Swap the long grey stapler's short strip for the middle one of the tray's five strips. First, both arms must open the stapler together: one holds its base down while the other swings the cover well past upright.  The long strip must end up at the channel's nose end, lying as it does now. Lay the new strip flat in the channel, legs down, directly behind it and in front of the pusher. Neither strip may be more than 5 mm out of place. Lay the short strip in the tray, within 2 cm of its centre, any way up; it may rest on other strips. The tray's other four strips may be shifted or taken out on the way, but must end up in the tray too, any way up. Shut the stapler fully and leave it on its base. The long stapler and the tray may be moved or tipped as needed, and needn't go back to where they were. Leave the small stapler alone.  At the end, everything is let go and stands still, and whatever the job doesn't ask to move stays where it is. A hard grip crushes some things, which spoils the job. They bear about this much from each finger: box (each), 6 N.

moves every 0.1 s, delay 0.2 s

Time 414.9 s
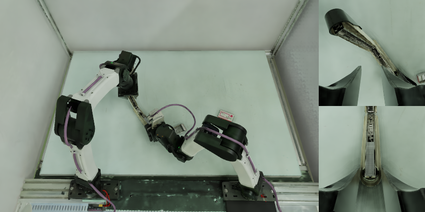C559 R479741366444533576581500559038 L459718390510592538599492492030

R503505498 L515492489519554497492
R503504498 L519499484519553496492
R503505498 L524503480520553495492
R503504498 L533515478519541495492
R503505498 L540523477518529494493
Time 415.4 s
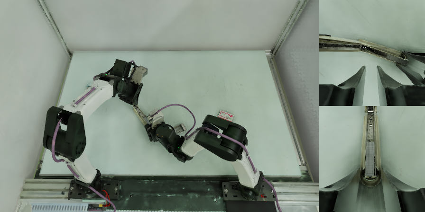C559 R479741366444533576581500559038 L465718383539584537576493436017

R503505498 L536525483515517494494
R503504498 L527521492512509494495
R503504498 L515515504511503495495
R503504498 L509514508509500496495
R503505498 L505510506506500497500
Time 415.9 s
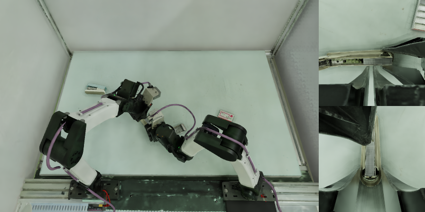C559 R479741366444533576581500559038 L476730373551579534557498418002

R503504498 L503508504504499498500
R503504498 L500506503503499499500
R503505498 L499506501
R503504498 L498506500500499500506
R503504498 L498506499
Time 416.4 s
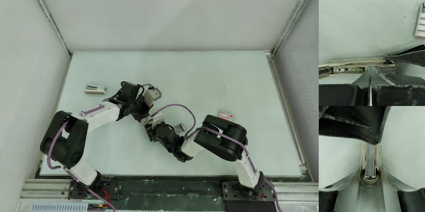C559 R479741366444533576581500559038 L478731374554575538557501418000

R503505498 L498506499
R503504498 L498505499
R503504498 L498503500
R503505499
R503504498
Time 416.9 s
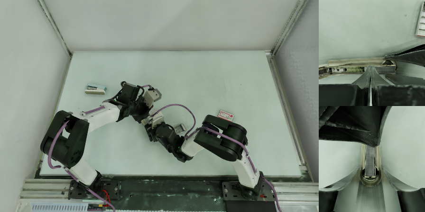C559 R479741366444533576581500559038 L477732374554576538557501418000

R503504498
R503505498
R503504498 L496501501500498500500
R503504498 L494502502
R503504498 L494502501
R503504498 L495501502
R503504498 L496500502
R503505498 L496499503
